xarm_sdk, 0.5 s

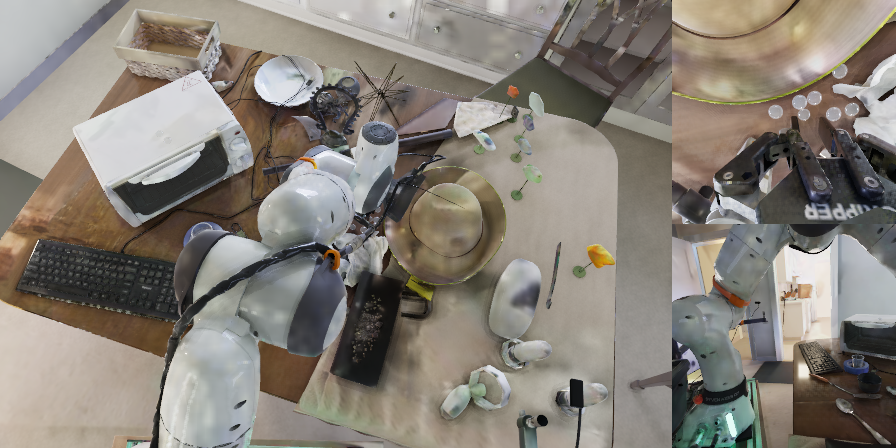R 631 -264 30, 1 0 -100, -87 50 -1, 30. Camera 82 -193 1038, 46 1 -89, 3 -100 0
arm.set_servo_cartesian([630.6, -264.3, 30.0, -179.2, 0.2, -119.8])
arm.set_gripper_position(290)

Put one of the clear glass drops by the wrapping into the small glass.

arm.set_servo_cartesian([633.0, -265.7, 14.1, -179.2, 0.1, -119.9])
arm.set_gripper_position(284)
